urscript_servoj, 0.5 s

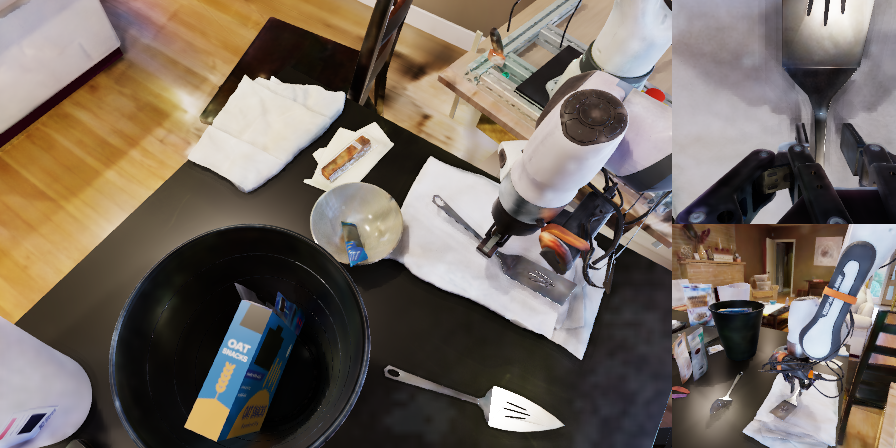R joints 24 12 -12 -154 7 166 91, 399 73 35, 0 0 -100, 100 9 0, 31. Camera 816 124 737, -30 -34 -89, -74 67 0
servoj([0.4202, 0.2153, -0.2097, -2.6891, 0.1210, 2.8918, 1.5946])
rq_move(167)

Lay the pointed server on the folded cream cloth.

servoj([0.4861, 0.0659, -0.2546, -2.6402, -0.0504, 2.7029, 1.7285])
rq_move(53)
